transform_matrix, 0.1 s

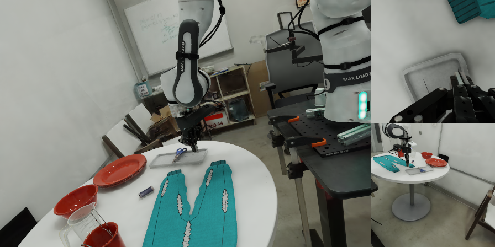R 522 -128 57, 0 -2 -100, 55 84 -2, 1. Camera 346 679 439, 21 -93 -30, -95 -11 -30
matrix: -0.837 0.548 -0.003 0.522 0.548 0.836 -0.018 -0.128 -0.008 -0.017 -1.000 0.057; gripper: 0.001

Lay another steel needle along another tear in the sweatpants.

matrix: -0.666 0.746 0.001 0.503 0.746 0.666 0.000 -0.099 -0.001 0.001 -1.000 0.071; gripper: 0.000
